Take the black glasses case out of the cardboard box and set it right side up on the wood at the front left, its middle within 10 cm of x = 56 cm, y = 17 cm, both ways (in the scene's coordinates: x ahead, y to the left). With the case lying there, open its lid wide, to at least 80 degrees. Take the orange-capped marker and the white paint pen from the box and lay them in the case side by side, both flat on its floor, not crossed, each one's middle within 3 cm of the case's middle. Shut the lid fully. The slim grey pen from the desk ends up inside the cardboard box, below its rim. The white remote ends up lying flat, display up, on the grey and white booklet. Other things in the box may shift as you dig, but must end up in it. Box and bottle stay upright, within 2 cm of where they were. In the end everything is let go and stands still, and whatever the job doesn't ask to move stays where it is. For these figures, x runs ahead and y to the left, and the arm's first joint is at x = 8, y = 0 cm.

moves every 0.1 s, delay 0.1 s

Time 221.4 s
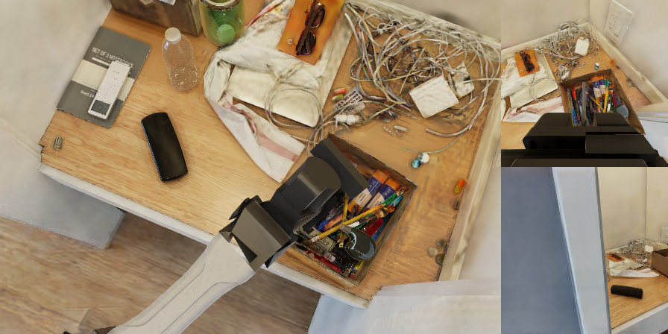C575 R533713288552574542563500422007

R502510491496501505493
R501509492497501505493
R498509492497500505493
R495508493497500504493
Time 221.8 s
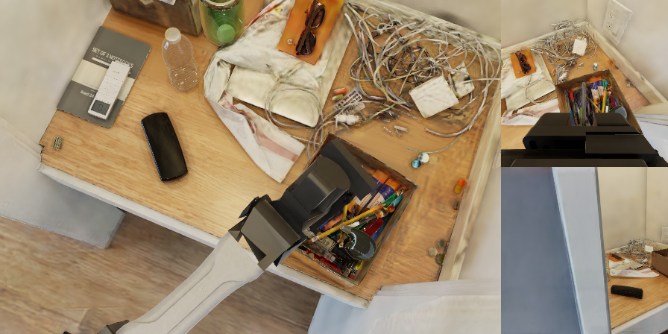C575 R536714288552575541562500421007

R494506494497500504493
R494505495498500503493
R494505495498500503493
R495505496498500503493
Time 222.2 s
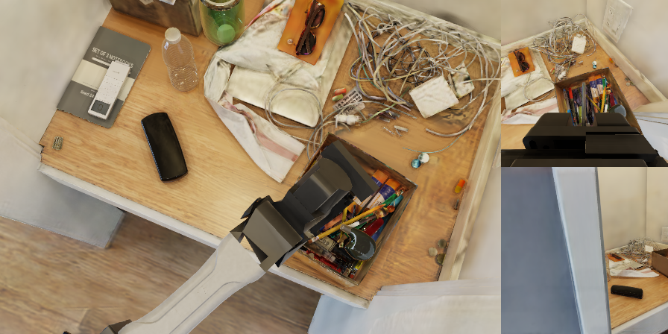C575 R535714287551576540562500421007

R496505496498500503493
R497504497
R499502499
hold
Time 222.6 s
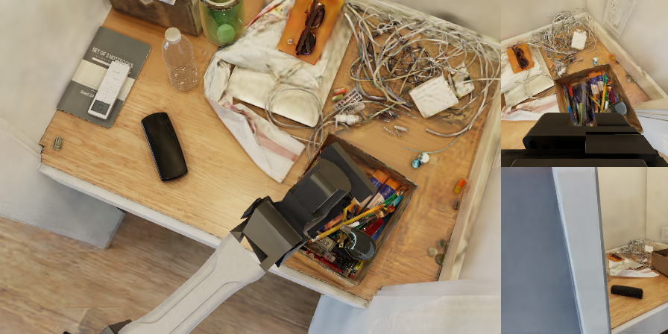C575 R534716286549578538562500422007

R502499501
R502499501
R502499501
R502498501
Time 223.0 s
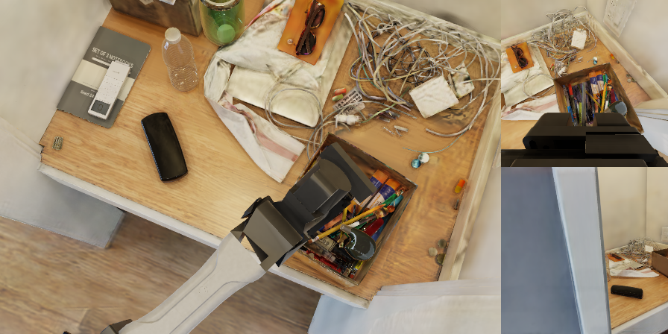C575 R534716286549578538562500422007

R502498501
R501498501
hold
hold
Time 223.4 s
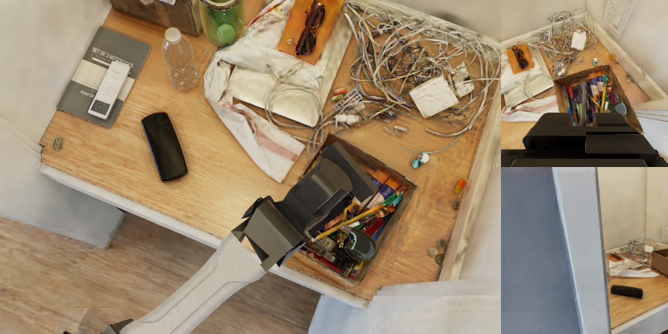C575 R534716286549578539562500421007

hold
R505503505503500497493
R510505509505500494493
R509513509505500495493
R508507507505500494493
R508500507506500493493
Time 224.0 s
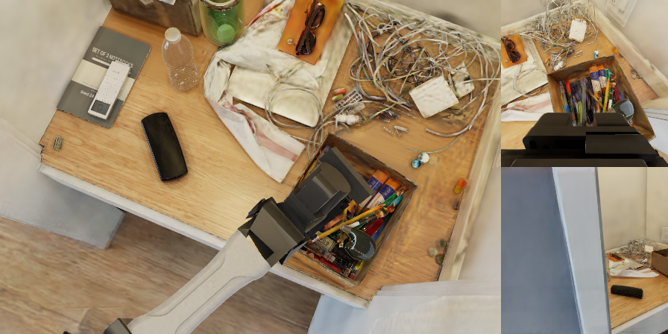C575 R534727286546581536562500422007

R506496506505500494493
R505489505505500494493
R506485506506500493493
R505488504505500493493
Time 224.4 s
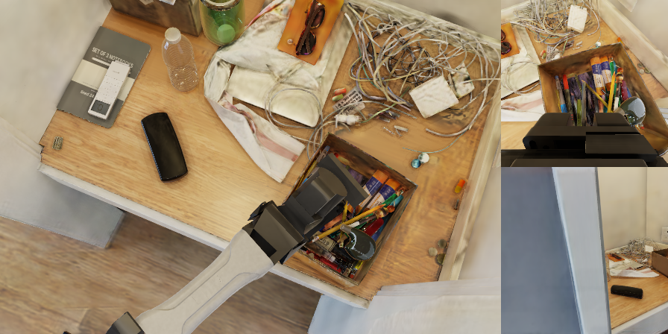C575 R533735286545582536562500422007

R504488502504501494493
R505483503504501494493
R504485502504501495493
R503488502503500495493
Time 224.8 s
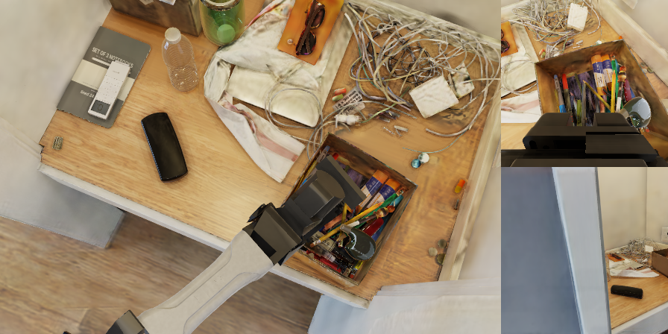C575 R534736286546581537562500422007

R503491501503501495493
R502493500502501496493
R501494500502501496493
R500493499502500497493
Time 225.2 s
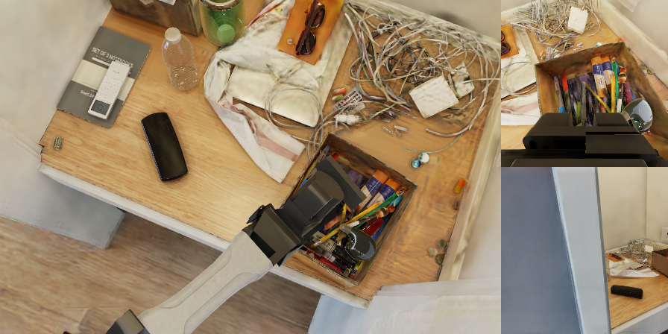C575 R534737287547579538562501422007

R499493499
R499492499
R500493498
R500492498
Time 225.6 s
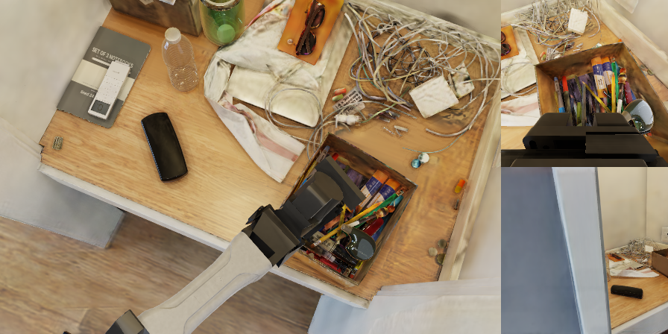C575 R534737287548579539562501422007

R500492498
R500493498
R500493498
R500493499
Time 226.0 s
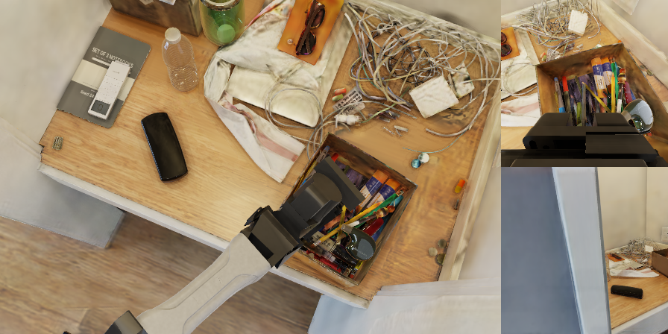C575 R534737287548578539562501422007

R500494499
R500494499
R500494500
R500494500
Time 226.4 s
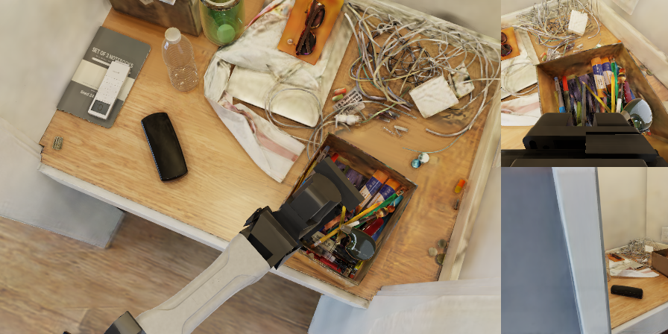C575 R534736287549578539562501422007

R500496500
R500496500
R500496500
R500496500
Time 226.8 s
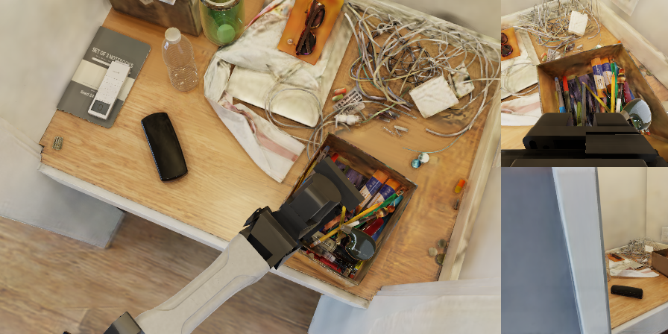C575 R534736286549578540562501422007

R500497500
hold
hold
hold
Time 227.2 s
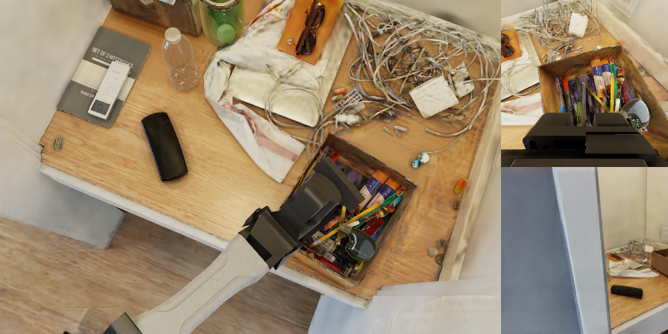C575 R534735286549578540563501422007

hold
R501500500500501500516
R501500500500501500516
R501500500500500500516
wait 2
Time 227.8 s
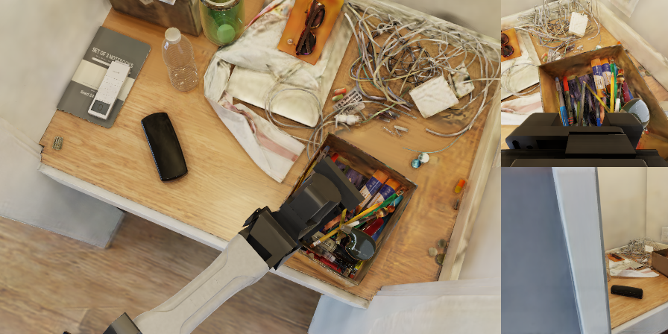C575 R534735286549578540563501422024

hold
hold
R493497494496500504500
R484494486493500508500
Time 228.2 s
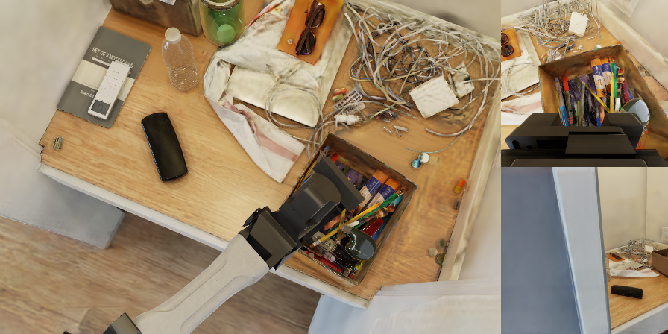C575 R534735286548578539563500422024

R488478490495500506500
R494467495498500502500
R495456496500500499508
R493453494501500498508
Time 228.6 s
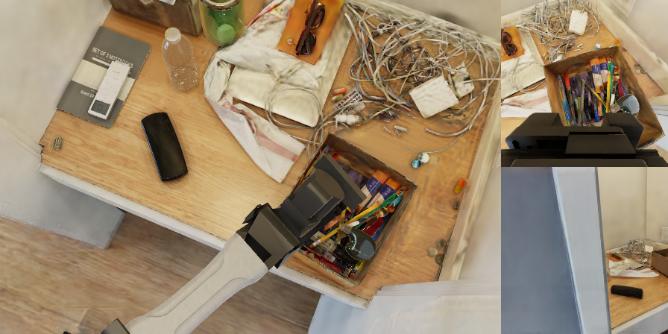C575 R532725285546580538563500422026

R487453489501500498518
R486450488502500497512
R490464492502500497507
R494482495
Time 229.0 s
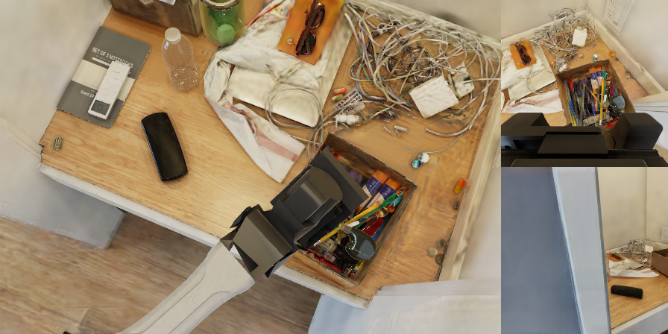C575 R530712282549578540563501422046

R496501498
R497514498497500503500
R498516498497500503500
R498516499497500503500
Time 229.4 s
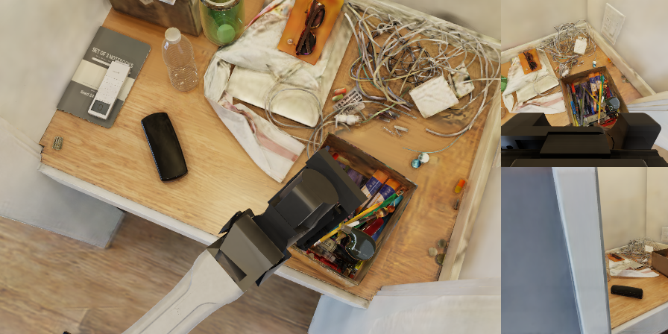C575 R529706282551576541563501422045

R498515499497500503500
R499514499498500503500
R499514500498500502500
R500512500
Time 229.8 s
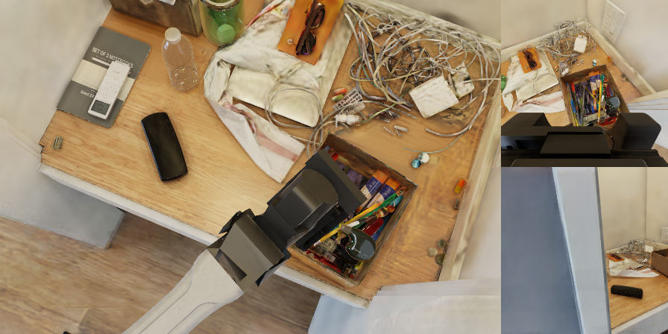C575 R528707281550577540563501422045

R501509501
R502504502
R502504502
R502503502
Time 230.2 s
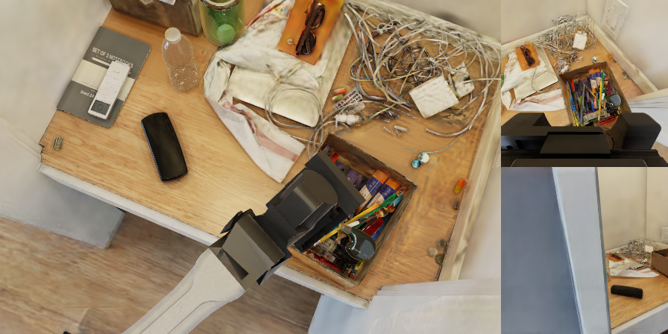C575 R528709281549578540563501422045

R502501502
R502500502
R502499502
R502498502
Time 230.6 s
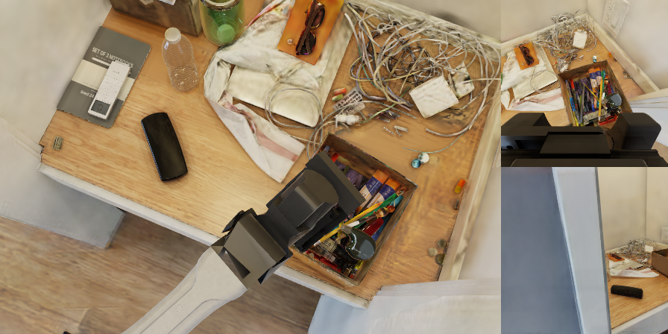C575 R528710281548578539563500422045

R502498502
R502498502
R502498502
R502498501
R502498501
R501498501
hold
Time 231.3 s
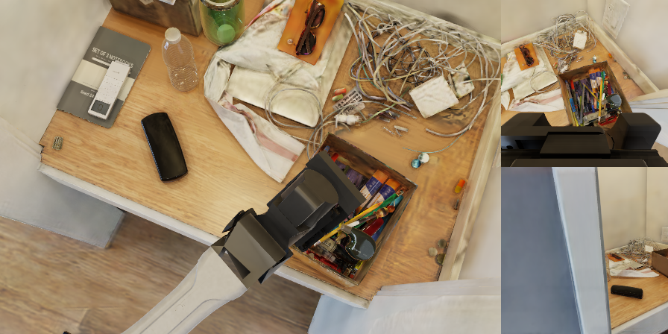C575 R528709281549578540562500422045

hold
hold
hold
hold
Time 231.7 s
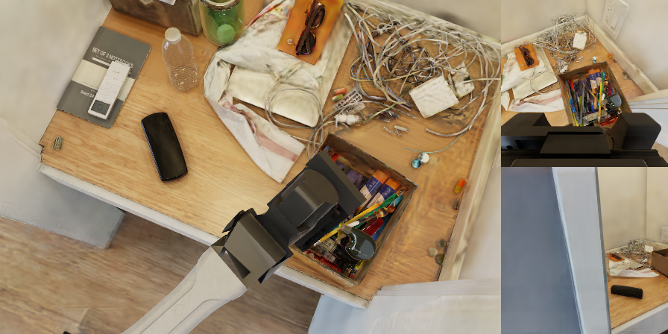C575 R528709281549578540562500422045

hold
hold
hold
hold
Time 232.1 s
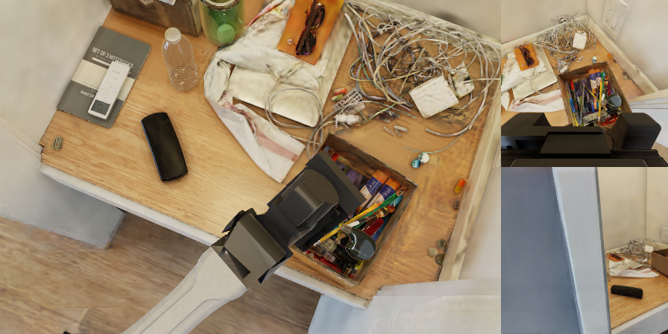C575 R528709281549578540562500422045

hold
hold
hold
hold
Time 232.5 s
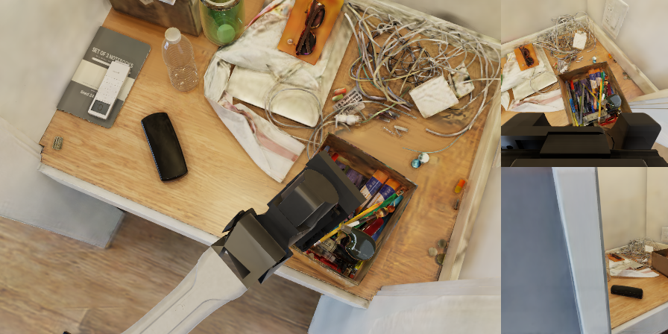C575 R528709281549578540562500422045

done
